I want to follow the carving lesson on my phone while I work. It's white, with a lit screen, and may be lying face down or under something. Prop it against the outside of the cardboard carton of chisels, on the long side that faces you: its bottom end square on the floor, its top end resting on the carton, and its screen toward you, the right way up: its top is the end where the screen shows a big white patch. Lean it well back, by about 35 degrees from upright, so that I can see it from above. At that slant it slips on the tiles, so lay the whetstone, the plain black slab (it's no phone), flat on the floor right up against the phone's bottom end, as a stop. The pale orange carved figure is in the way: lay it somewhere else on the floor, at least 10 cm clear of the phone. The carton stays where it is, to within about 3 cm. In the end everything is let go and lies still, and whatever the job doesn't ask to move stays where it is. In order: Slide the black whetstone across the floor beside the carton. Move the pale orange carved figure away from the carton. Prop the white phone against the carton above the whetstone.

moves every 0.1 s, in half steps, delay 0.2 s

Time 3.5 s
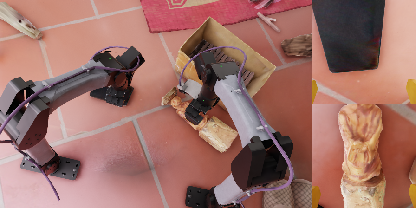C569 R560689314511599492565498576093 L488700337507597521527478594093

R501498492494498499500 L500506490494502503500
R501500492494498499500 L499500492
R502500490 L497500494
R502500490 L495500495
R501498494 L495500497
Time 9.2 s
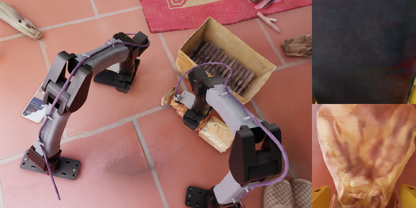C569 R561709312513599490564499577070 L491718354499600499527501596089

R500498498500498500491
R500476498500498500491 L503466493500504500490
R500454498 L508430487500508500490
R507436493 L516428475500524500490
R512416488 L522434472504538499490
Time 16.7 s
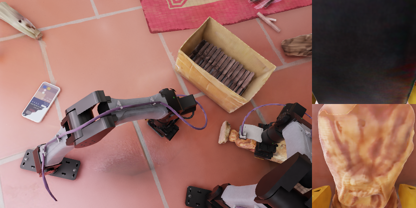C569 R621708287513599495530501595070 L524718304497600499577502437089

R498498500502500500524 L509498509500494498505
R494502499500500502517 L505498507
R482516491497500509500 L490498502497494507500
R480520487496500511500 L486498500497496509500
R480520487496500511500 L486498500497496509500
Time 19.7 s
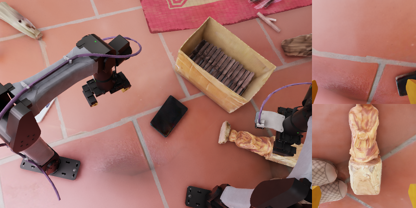C569 R617673288514599496531500595092 L476686323504599490583502555093

L414496491495444493500
L415498489495446493500
L415500489495446493500
L417502487495446493500
L417504485495446493500
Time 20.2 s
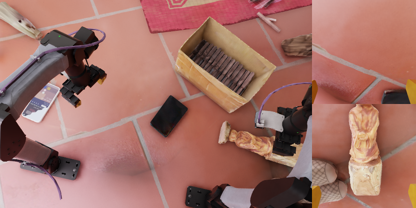C569 R617673289514599495531500595092 L459686325511599490558502582093

L418504482496446490500
L420506482496448490500
L422508480498448490500
L426510479498448490500
L426512479498448490500
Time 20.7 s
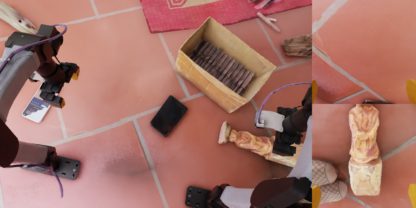C569 R617673289514599495531500595092 L441687326517598494524502597093

L428512479500448490500
L430514477500448490500
L431518472500448490500
L435518472503448491500
L460514476503466491500
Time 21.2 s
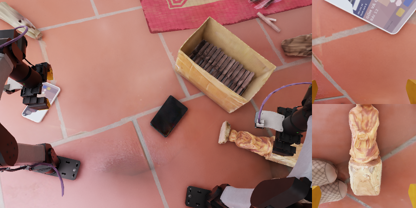C569 R617673289514599495531500595092 L424690326521598501488502599093

L468514477503470493500
L472514476505470493500
L469516472503468493500
L480510475503476493500
L488508478503480493500
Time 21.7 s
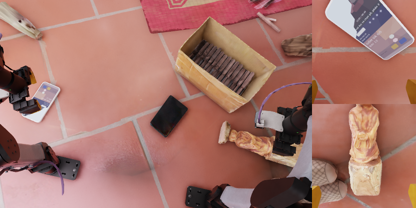C569 R617673289514599495531500595092 L413693323523597507464502593093

L494510475503482493500
L493514471501482494500
L496512472503484495500
L496508476503486495500
L498508476503486495500
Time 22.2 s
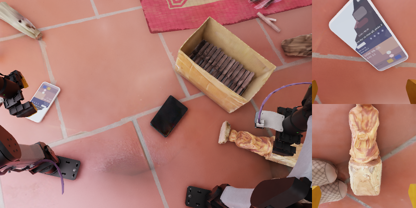C569 R617673289514599495531500595092 L408696321523597510452502588093

L499508478503486495500
L501508478501486496500
L505506479501490496500
L509502482501494496500
L511502482501496496500
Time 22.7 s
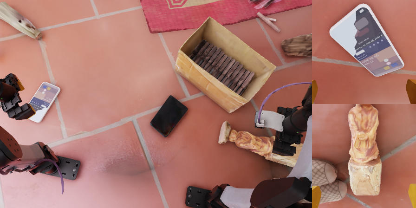C569 R617673289514599496531500595092 L405697320522597513446501584093

L511500482501496496500
L511502482501496496500
L513502482501496496500
L512500484
L507500491
L503500495
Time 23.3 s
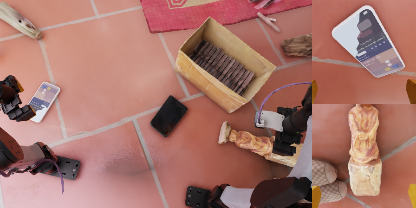C569 R617673289514599495531500595092 L405697319523596514444501583093

L503502495
L503502495
L503502495
L503500495
hold
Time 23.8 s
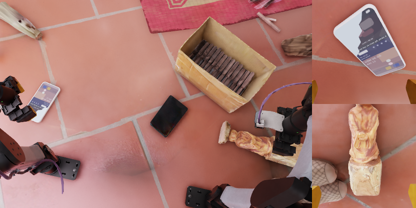C569 R617673289514599495531500595092 L406697318523596515443501582093

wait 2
L499514496500486498500
L495526495500470498500
L491536495502458498500
L481536507508450501500
L476536516511448504500
L473536518511446504500
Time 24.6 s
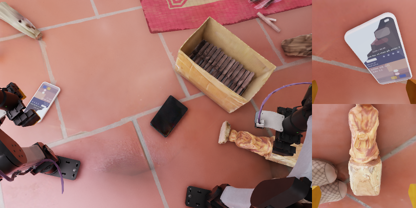C569 R617673289514599495531500595092 L407702314525596514433506574093

L471536521511446506500
L469536521511446506500
L473534522511460506500
L473530524511476508500
L476520526511486508500
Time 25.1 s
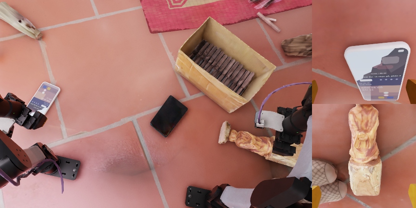C569 R617673289514599495531500595092 L406710313520596521414507550093

L477518524509492509500
L481518521507496507500
L482516517505498505500
L486518514
L486520512
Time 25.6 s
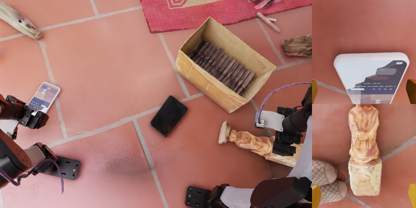C569 R617673289514599495531500595092 L405714314516595526410504543093

L488522512
L488522512
L488516512
L489512510
L489508510
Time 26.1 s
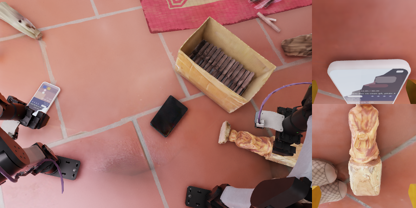C569 R617673289514599495531500595092 L404717315516595526410503543093

L489508510
L489508510
L489508510
L491506507
L493502505
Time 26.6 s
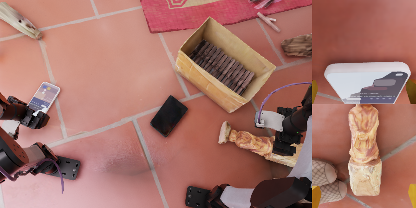C569 R617673289514599495531500595092 L404718315516595526410503543093

L494500503
hold
hold
hold
L500504498
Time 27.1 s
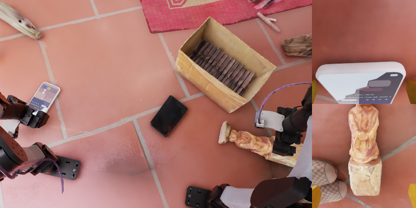C569 R617673289514599495531500595092 L403718316515595527410501543093

L500504498
L500504498500500500491
L500502498500500500491
L500502498500500500482
L502502498498500500482
L502502498498500500482
L502502498498500500491
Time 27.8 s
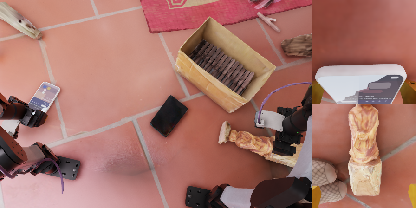C569 R617673289514599495531500595092 L403718316514595528410501543079

L502502498498500500491
L502482498498500500491
L502462498
L509430505496516501490
L516400514492532503490
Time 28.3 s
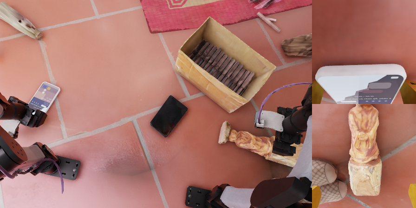C569 R617673289514599495531500595092 L403718316515595528410501543079

L532378536493546509490
L549370545492556511490
L546406523493542507490
L528442500492524503490
L514474484494510499490
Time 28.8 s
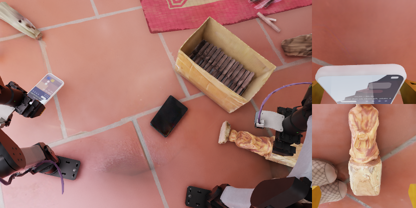C569 R617673289514599495531500595092 L407703322515597520420500560079

L506478487496506501490
L502478500502506502490
L501476504504506501490
L501476506507506503490
L499480508507504503490
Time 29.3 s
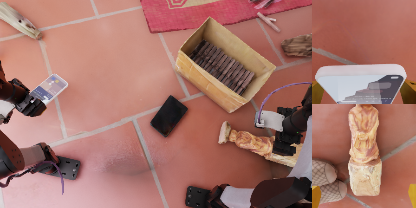C569 R617673289514599495531500595092 L410700320516598514423504563079

L501486506504504501490
L501492504
L503498504
L502500502
hold
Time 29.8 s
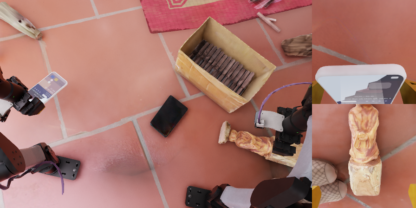C569 R617673289514599495531500595092 L409697321516598515424502565079

hold
L527494504498516502490
L552484506493532507490
L570478505491544509490
L569476501490544514490
L564480496488542516490
L563484490486542516490
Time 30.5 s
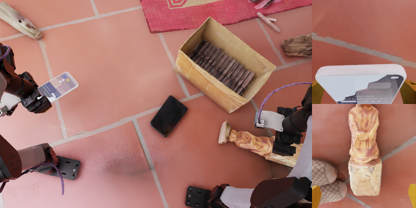C569 R617673289514599495531500595092 L419695323516598511438501579079

L562486492487542518490
L560490493487542520490
L560494493487542520490
L560494493489540522490
L558494495490540524490
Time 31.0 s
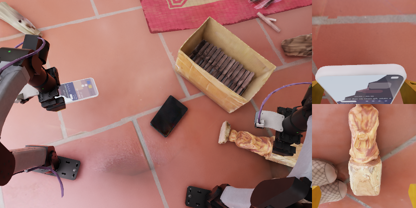C569 R617673289514599495531500595092 L436690324510599504469500595079

L558494497492540526490
L557494499494540525490
L555496500496540525490
L555496500496540527490
L555496500498542527490
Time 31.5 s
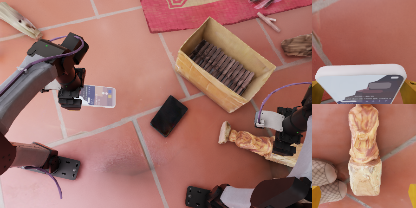C569 R617673289514599495531500595092 L452687324501600500502500600079

L555498502500544528490
L553498504502546528490
L552498506503546530490
L552498508505546530490
L552498510507548529490
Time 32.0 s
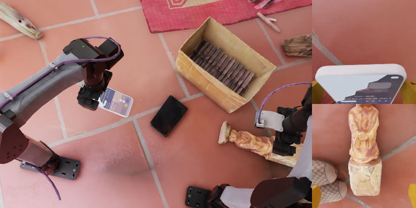C569 R617673289514599495531500595092 L469684323492600503534500594079

L552498510509548529490
L552500512511548529490
L553500514511548529490
L553502516513550528490
L553502518514550528490
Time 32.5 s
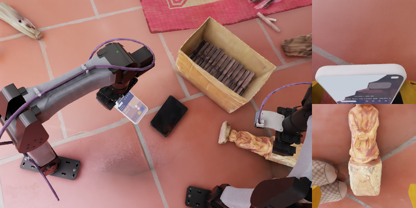C569 R617673289514599495531500595092 L485681324485598513562499578079

L554502520516550528490
L556502522518552526490
L559502525520552525490
L561504529520552525490
L566504532524552523490
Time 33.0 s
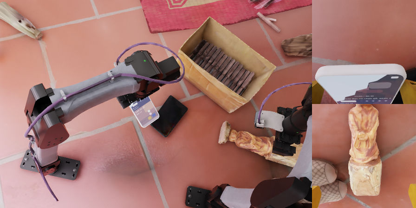C569 R617673289514599495531500595092 L500680324485596525585499553079

L566506534523552521490
L568506536525552518490
L577504541528552514490
L586504545530552510490
L590506547530552508490
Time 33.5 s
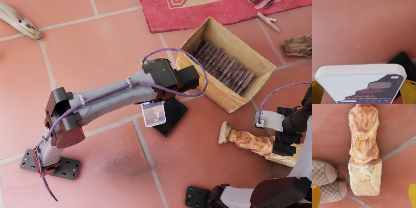C569 R617673289514599495531500595092 L514678326489592538597502522079

L593506550531552505490
L595506552531552501490
L597506554532552499490
L604504555532554497490
L606504558533554493490
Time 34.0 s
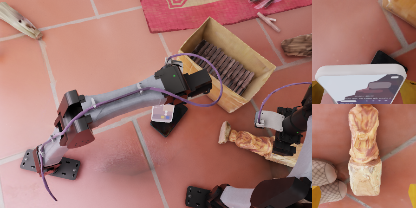C569 R617673289514599495531500595092 L528679329502588547599504488079

L610504560533554491490
L585502550527538490490
L580508548522534488490
L574512549519530489490
L575516551518530487490
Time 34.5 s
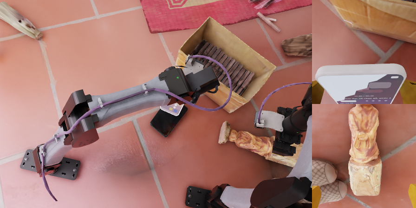C569 R617673289514599495531500595092 L542678334519582554590506458079

L560518547514522488490
L552510551514518486490
L546508551514514486490
L544512550512512486490
L544516548510510488490
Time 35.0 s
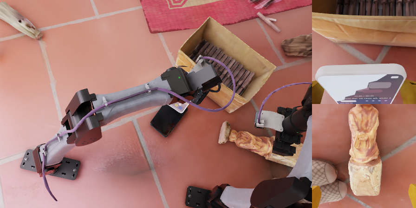C569 R617673289514599495531500595092 L550679336531579553581507442079

L542518546510510488490
L542512546510510486490
L544502548511508482490
L542496546511506482490
L537498543511502482490
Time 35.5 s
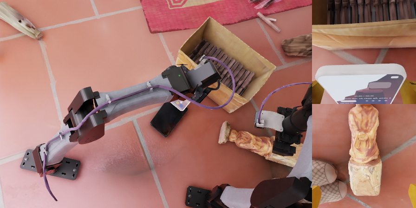C569 R617673289514599495531500595092 L553682339535579550576508435079

L532498539510500484490
L530496538510498484490
L528496538510496484490
L528496538510496484490
L526494536510496484490
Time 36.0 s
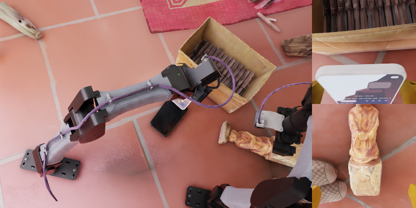C569 R617673289514599495531500595092 L555682339538578550573508432079

L523488529508496485490
L519480517508498487490
L515480508506500489490
L510484502505500493490
L504490499
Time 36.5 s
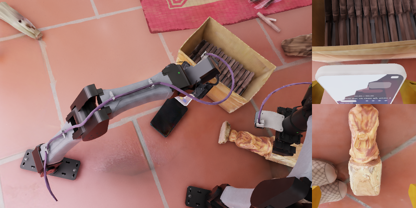C569 R617673289514599495531500595092 L557683344541575552574506434079

L500496498
L498498498
L498498498
L496498499
L496498499
L496498501
L496498501
L496498501
L496498501
hold
L498512502
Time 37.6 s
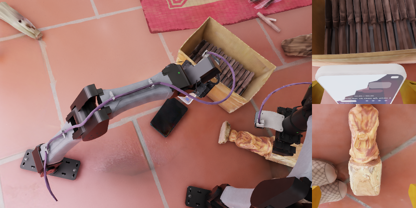C569 R617673289514599495531500595092 L558682345542573553575505434079

L500522502496498503490
L503530504
L505536503
L505540503495498505490
L505548503493498505490
L507550503491498507490
L505548503491498507490
L505538503491500505490
L498532500491500505490
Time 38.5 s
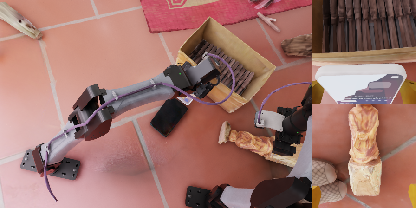C569 R617673289514599495531500595092 L559686345541574553575506434079

L498528500491500505490
L498528500492498503490
L498530500492498503490
L496532499490498504490
L496530499492500503490
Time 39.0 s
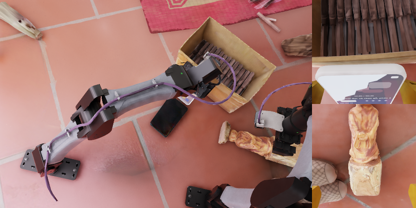C569 R617673289514599495531500595092 L559686345540575553575506434079

L498524498492500503490
L499512496
L501504494
L503496495
L504494497
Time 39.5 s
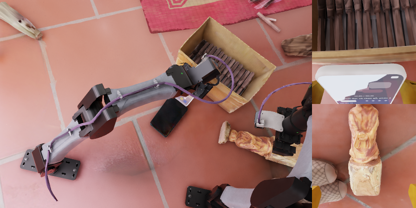C569 R617673289514599495531500595092 L558691346538577551575506434079

L502494498
L502496498
L500496498
L500496498
L500496498
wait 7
L500496500500500500516
L500498500500500500516
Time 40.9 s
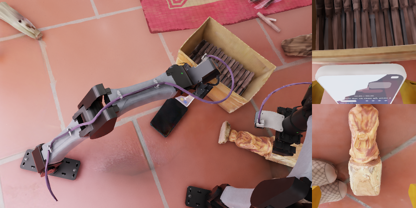C569 R617673289514599495531500595092 L559690346539578550575505434079

L500498500500500500511
hold
hold
hold
L482474478
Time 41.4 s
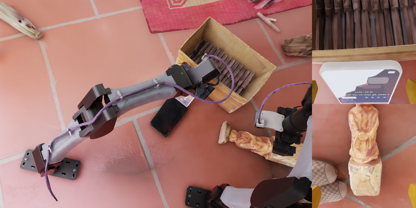C569 R617673289514599495531500595092 L559690345539578550575505434093

L463450457
L444430440
L440414426
L441416420
L437436419
L447478445500496510500
L461510470498496514500
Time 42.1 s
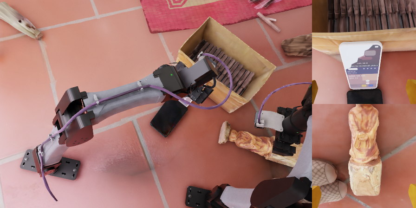C569 R617673289514599495531500595092 L551673335544575550574502433093

L472532490498494514500
L477538493499496516500
L479536495498496514500
L481534495500496514500
L483528495500496512500
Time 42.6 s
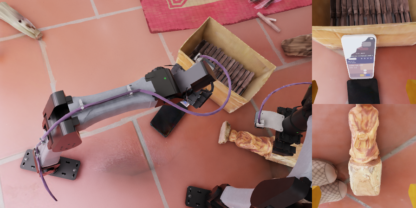C569 R617673289514599495531500595092 L548668330544575550574501433093

L491518495499498508500
L497508496
L500504498
hold
hold
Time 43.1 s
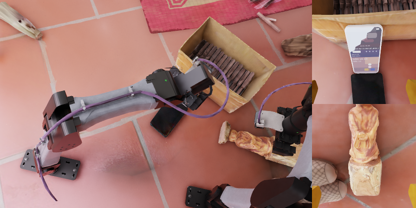C569 R617673289514599495531500595092 L545672330538577551575505434093

hold
hold
hold
hold
hold
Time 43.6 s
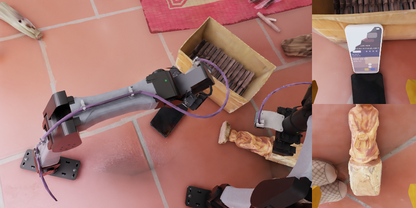C569 R617673289514599495531500595092 L545672330538577551575505435093

hold
hold
hold
hold
hold
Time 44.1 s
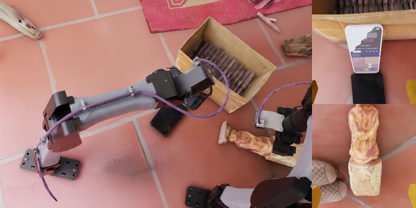C569 R617673289514599495531500595092 L545672330538577551575506435093

hold
hold
hold
hold
hold
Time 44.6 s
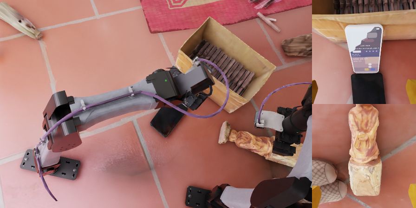C569 R617673289514599495531500595092 L545672330538577551575506435093

done
